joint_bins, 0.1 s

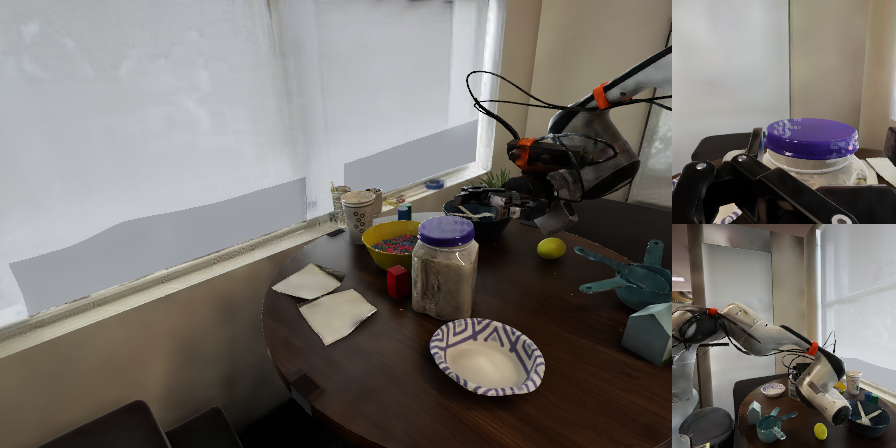R joints -21 12 -6 -121 86 78 48, 565 36 177, 25 97 9, 97 -25 -1, 88. Camera 299 608 420, 68 -62 -39, -69 -71 -9

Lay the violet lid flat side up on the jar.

done
